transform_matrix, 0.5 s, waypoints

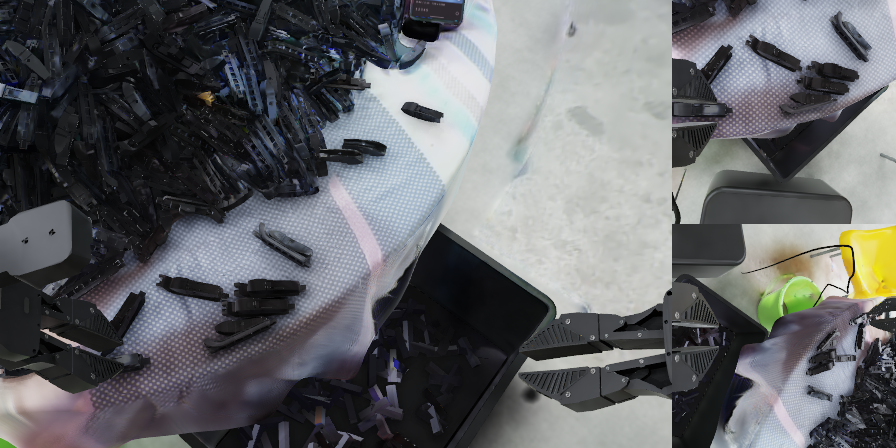R 376 -119 91, 11 66 -75, 98 -18 0, 19. L 401 281 53, 5 -29 -96, -98 -18 1, 19. Camera 225 63 650, 47 -1 -89, -1 -100 0
right matrix: 0.133 0.984 0.115 0.376 0.734 -0.176 0.656 -0.119 0.666 -0.003 -0.746 0.091; gripper: 0.019
left matrix: 0.174 -0.984 0.045 0.401 -0.940 -0.179 -0.291 0.281 0.295 0.008 -0.956 0.053; gripper: 0.019

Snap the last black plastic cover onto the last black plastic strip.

left matrix: 0.173 -0.983 0.057 0.402 -0.939 -0.182 -0.290 0.296 0.296 -0.003 -0.955 0.096
